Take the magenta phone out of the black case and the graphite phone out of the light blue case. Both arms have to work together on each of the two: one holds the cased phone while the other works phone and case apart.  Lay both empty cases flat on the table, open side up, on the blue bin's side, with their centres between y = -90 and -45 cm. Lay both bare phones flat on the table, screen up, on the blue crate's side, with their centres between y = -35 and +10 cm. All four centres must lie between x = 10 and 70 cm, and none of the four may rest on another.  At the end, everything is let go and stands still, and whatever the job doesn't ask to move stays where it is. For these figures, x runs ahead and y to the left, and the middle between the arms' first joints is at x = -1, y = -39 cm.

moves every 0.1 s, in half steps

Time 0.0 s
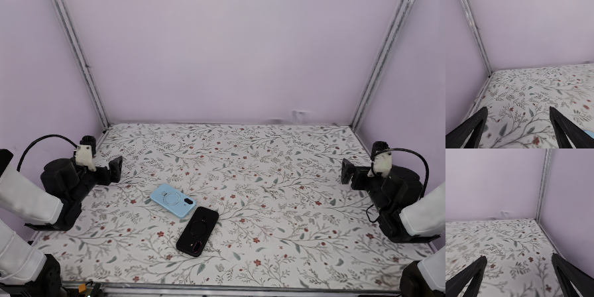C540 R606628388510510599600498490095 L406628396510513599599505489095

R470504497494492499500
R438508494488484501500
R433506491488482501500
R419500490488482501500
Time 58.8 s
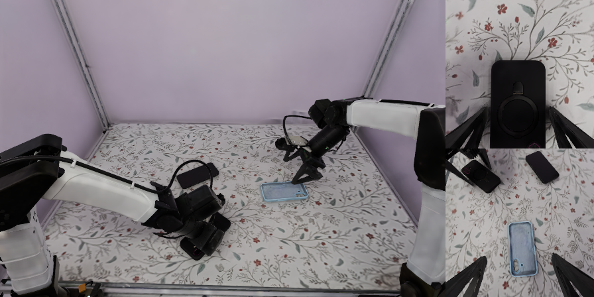C540 R551635382443582497497502600094 L487661347528590535576501435094

L498524498497500506500
L500500500500500500500
L500500500
hold
hold
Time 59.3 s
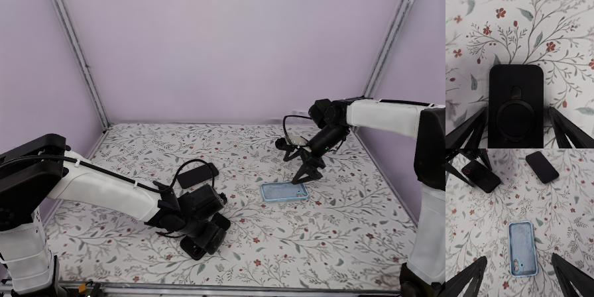C540 R551635382443582497497502600094 L489661347528589535577501436094

L498500500500500500460
L498500500500500500460
L498502500500500500460
L498502498500502500460
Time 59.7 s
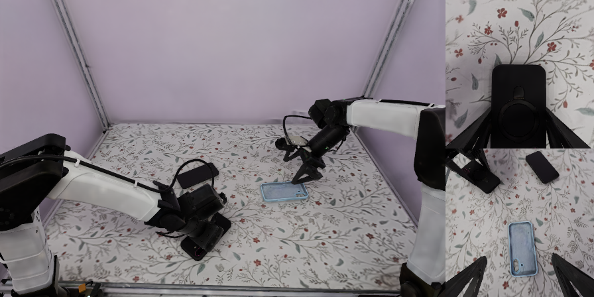C540 R551635382443582497497502600094 L488661348528589535577501436075

L500502498500502500460
L500502498500502500460
L500482498
L500462498
L500448498500490500490
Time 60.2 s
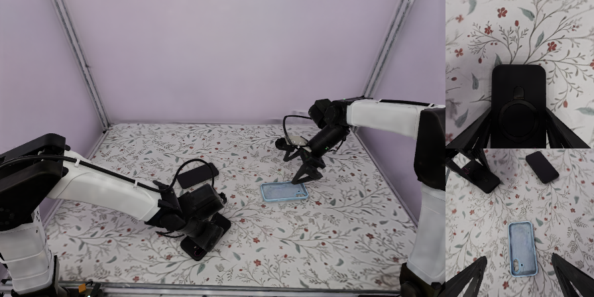C540 R551635382443582497497502600094 L488661347528590535577501436075

L500434500500478500490
L508418503502464496490
L517404510505452492490
L529406515507446491490
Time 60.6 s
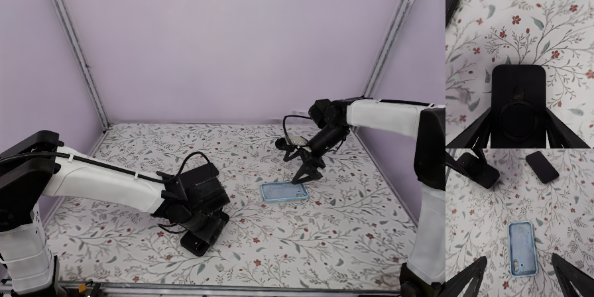C540 R551635382443582497497502600094 L489654348520591537586502448075

L532416519507442493490
L532458523506438497490
L526502523504438502490
L512536517501436506490
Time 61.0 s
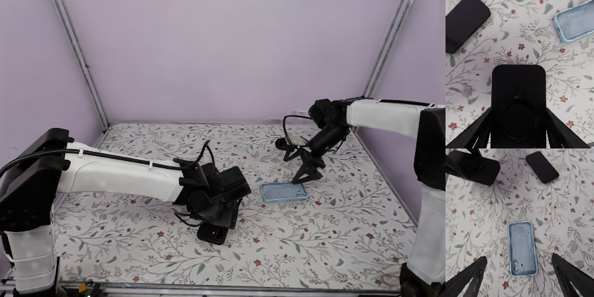C540 R551635382443582497497502600094 L496646352515589543595499469075

L505544511501438506490
L501530508504438502490
L503518508508438499490
L501510506508438499490
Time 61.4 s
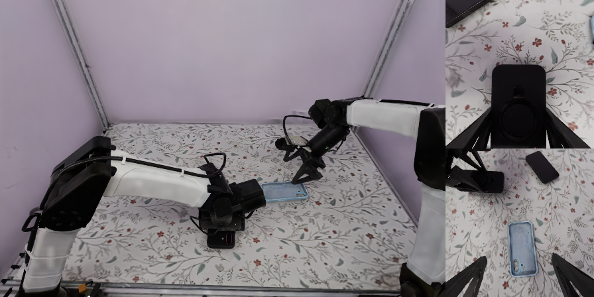C540 R551635382443582497497502600094 L498656353500591542600502497075

L497508506508438499490
L490508501508438503490
L484506498508438505490
L482502496508442505490
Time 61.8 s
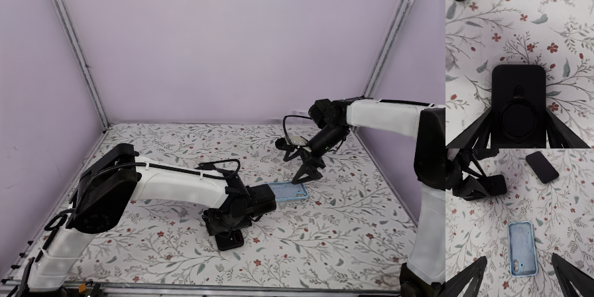C540 R551635382443582497497502600094 L500660354488591541596500528075

L480500496507446507490
L478496496507462507490
L475498491505474509490
L473498489503486510490
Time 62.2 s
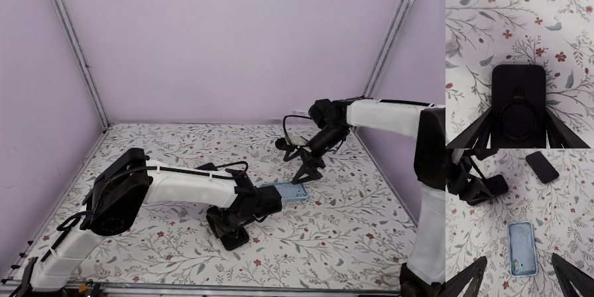C540 R551635382443582497497502600094 L500661355482590540589497545075

L473498489501492512490
L477498490501496512520
L481498490501498510520
L481498490501498510520
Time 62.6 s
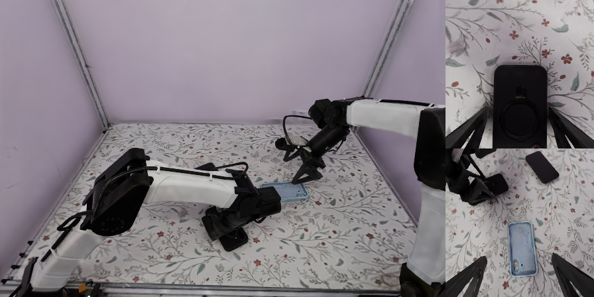C540 R551635382443582497497502600094 L499661354480589540588499547093

L485498492501500508500
L490498495501500506500
L496498498
hold
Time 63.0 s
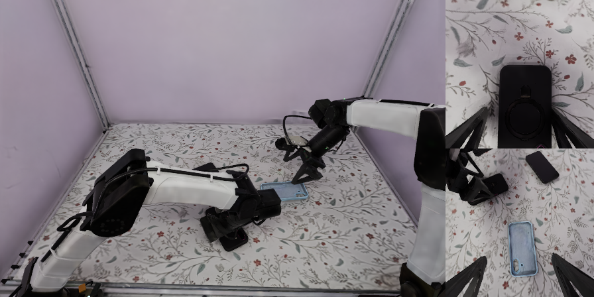C540 R551635382443582497497502600094 L497660353478589540588501547094

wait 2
L498478502502500496500
L500456500503500492500
R479500486501516494500 L490430501507506493500
R460502474501532488500 L482404500509510493500
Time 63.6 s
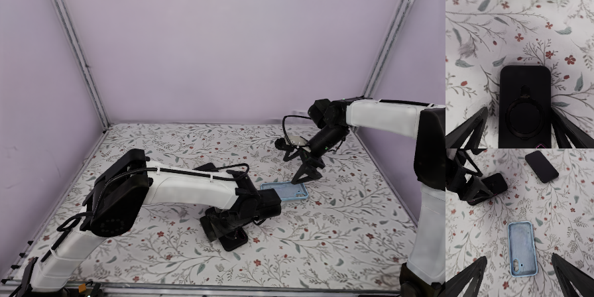C540 R550635382444583497499502600094 L497659353478588541588501547094

R442504460501542486500 L462388500515520491500
R436502457501548486500 L444384498517530492500
R448500477503550488500 L442406500519532492500
R453508483501554490500 L447420505520534486500
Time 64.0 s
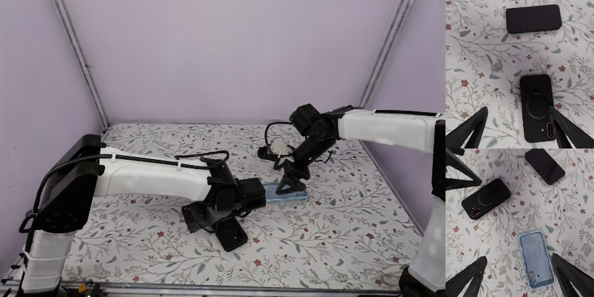C540 R538636373451587505513502599094 L487644352482586548593498538094

R456516481499556488500 L453434509522536484500
R458516480499552490500 L455446507520536484500
R452512477499552490500 L453444509520538480500
R452512477499554492500 L453444511521538476500
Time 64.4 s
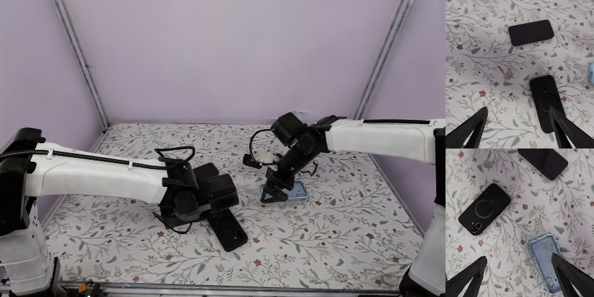C540 R529638368459590512531502595094 L476638350493583555597493522094

R460512480499552492500 L452452513518536478500
R456516475499552492500 L450452517519536476500
R454520477497554492500 L450454517519538474500
R456520481497552492500 L452462513517538476500
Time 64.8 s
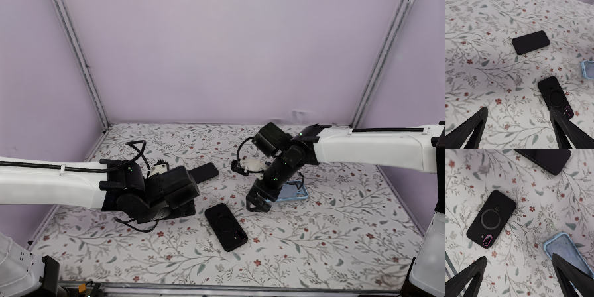C540 R521640360466593516548502588094 L463632351506579561599487507094

R446524480495556491500 L455464507513542473500
R442524480493558491500 L465466504511548469500
R453518485495552491500 L480478502509544473500
R460522482493550491500 L502484500508534479500
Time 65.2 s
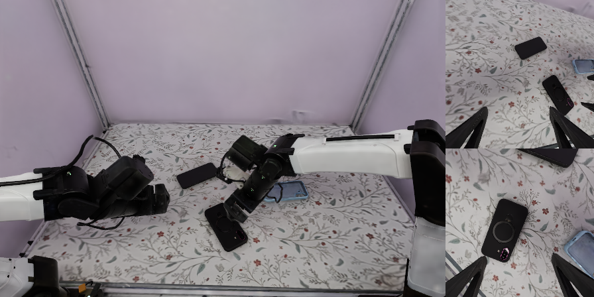C540 R511643355473594519564503577094 L452628352522575562597477493094

R471522485493548491500 L530488499506526484500
R473520487493544493500 L536496502503520488500
R475520487495540493500 L530500501501514488500
R488516495497530494500 L526498503503512488500
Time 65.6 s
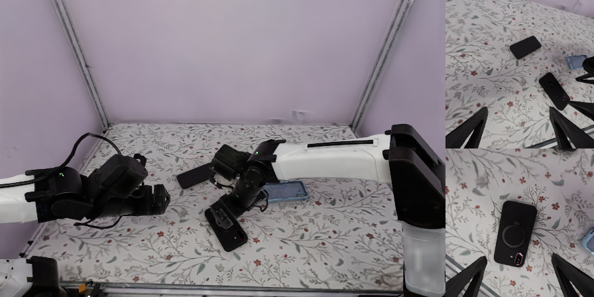C540 R505646351478596518575505566094 L453628351526575561596477487094

R494514499497528494500 L524496502503510488500
R496514502497526494500 L520494504503508488500
R494516501497526494500 L516490506503504488500
R492518497497524494500 L511488507503502490500
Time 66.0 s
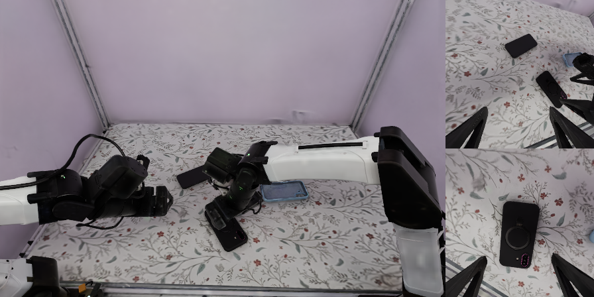C540 R503647351481597517581505559094 L455629351530574560595474484094

R494518495497522494500 L508490505503500494500
R496518498499522494500 L504492502
R496516500499522494500 L500496500
R498512502500518496500
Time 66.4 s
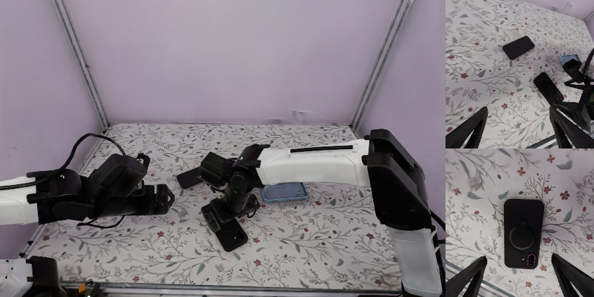C540 R501649349483597516585506552094 L456628352533573560594472483094

R502510504502514496500
R505506507502510496500
R505506509502508496500
R505506509504506496500
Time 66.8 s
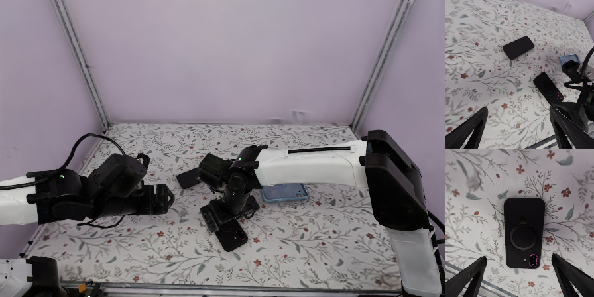C540 R501649348484597516587506550094 L456628352533573560594472483094

R505506509504506496500
R505506509504504496500
R503504506
R502504504
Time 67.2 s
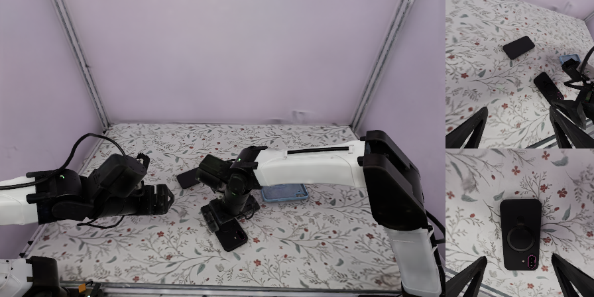C540 R501650349486597517588504548094 L456628352532573560594472483094

hold
hold
hold
L502496502
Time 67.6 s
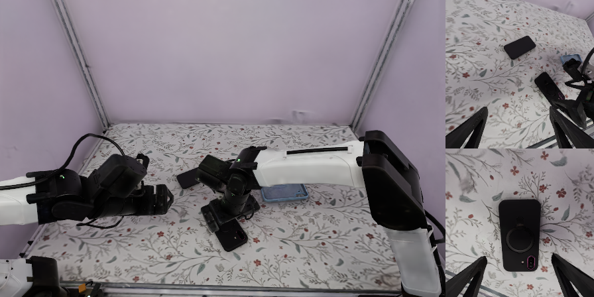C540 R501650349486597518588504548094 L456628352532573561595473484094

L502496502
L502496502
L502496502
L502496500
L504496500
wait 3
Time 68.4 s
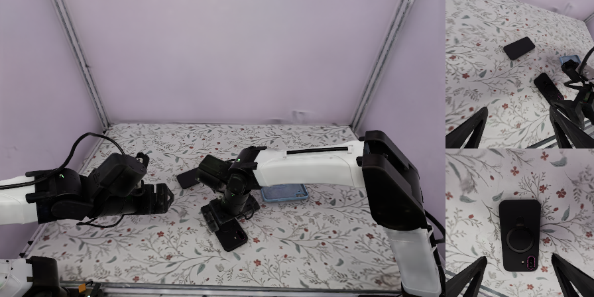C540 R501650349486597518588504548094 L456627352532573561595472483094

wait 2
R498502502
R495506508
R493510509
R493516513498500498500
R494520516
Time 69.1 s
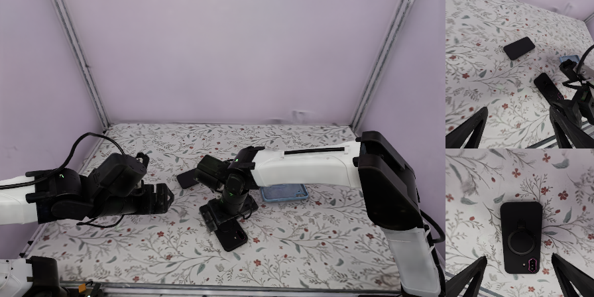C540 R500651350486597518588504548094 L456627352532573561595472483094

R494518517
R499518514500500496500
R499516514
R498516516
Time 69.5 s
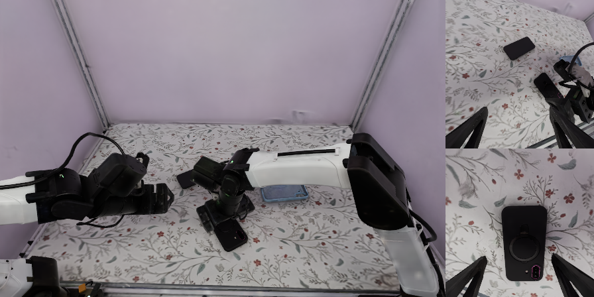C540 R498653351487598518588503548094 L456627352532573561595472483094

R498518520
R500516520500498496500
R502512518
R506508517
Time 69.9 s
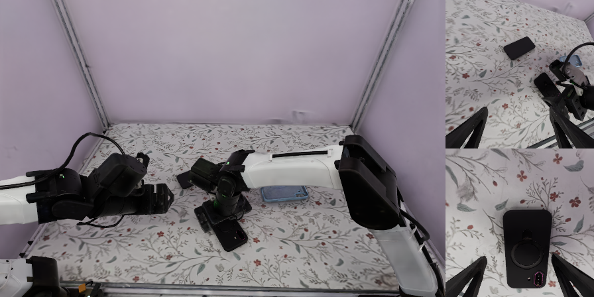C540 R497655352487598518588503548094 L456627352532573561595472484094

R511504513
R511504513
R511504511
R511504511
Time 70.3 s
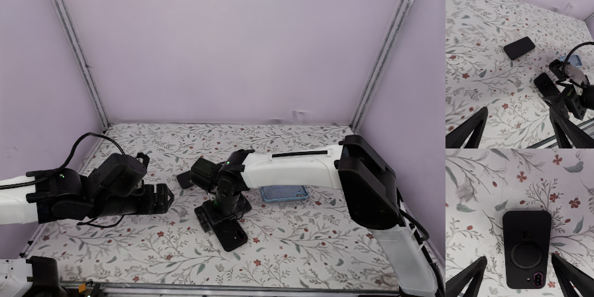C540 R497655353487598518587503548094 L456627352532573561595472484094

R509510511
R507516507498500496500
R506520503
R502522498499500494500
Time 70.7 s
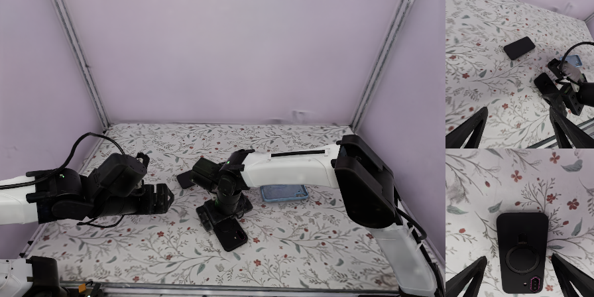C540 R498657354489598517588502548094 L456627352532573561595472484094

R500520498
R500516500
R500516498498500496500
R500516498
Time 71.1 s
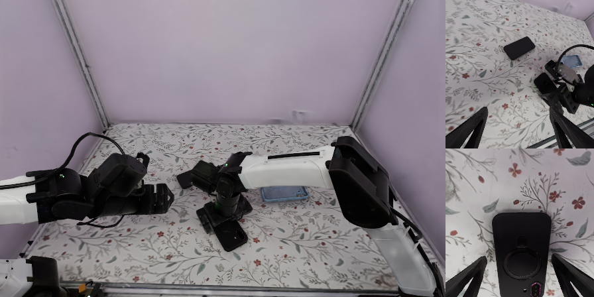C540 R498659354491598516588500548094 L456627352532573561595472484094

R498518500
R500520498498500496500
R500520498
R498518498
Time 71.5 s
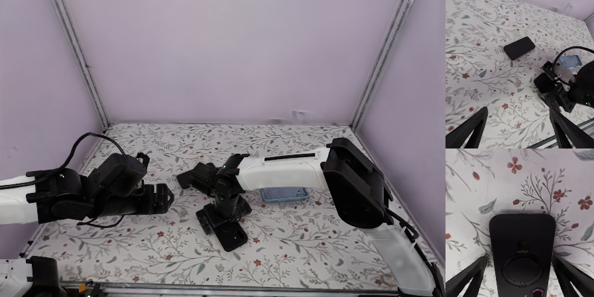C540 R498661354492598516588500548094 L456627352532573561595472484094

R500500500
hold
hold
hold
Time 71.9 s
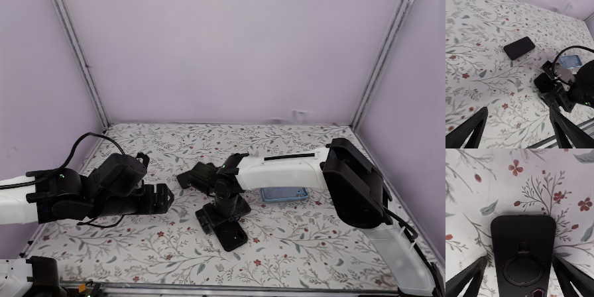C540 R498661354492598516588500548094 L456627352532573561595472484094

R502502498
hold
hold
hold
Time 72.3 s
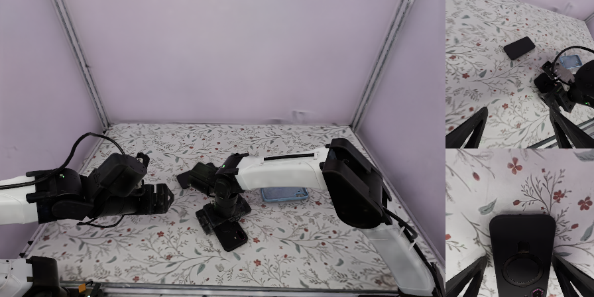C540 R498661354492598516588499548094 L456627352532573561595472484094

hold
R500502498500500502460
R500502498500500502460
R500502498500500502460
